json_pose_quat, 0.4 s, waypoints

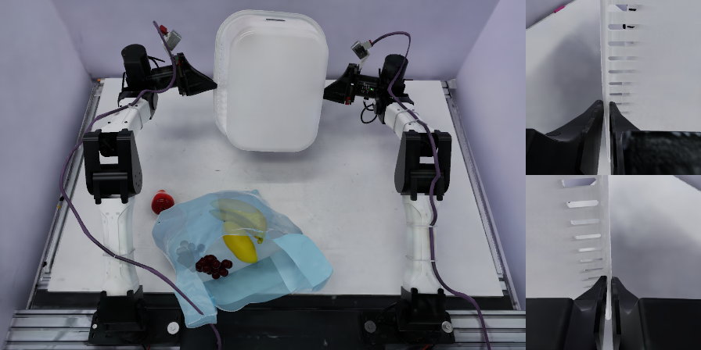R 593 -143 143, 26 97 -4, 79 -23 -56, 6. L 584 153 192, 27 -96 -2, -81 -24 53, 4. Camera -168 12 974, 51 1 -86, 0 -100 -1
{"right": {"position": [0.593, -0.143, 0.143], "rotation": [0.567, -0.675, -0.251, -0.401], "gripper": 0.006}, "left": {"position": [0.584, 0.153, 0.192], "rotation": [0.561, 0.666, -0.255, 0.421], "gripper": 0.004}}

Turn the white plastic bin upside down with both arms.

{"right": {"position": [0.578, -0.132, 0.142], "rotation": [0.633, -0.701, -0.151, -0.293], "gripper": 0.000}, "left": {"position": [0.574, 0.136, 0.152], "rotation": [0.632, 0.703, -0.144, 0.293], "gripper": 0.000}}
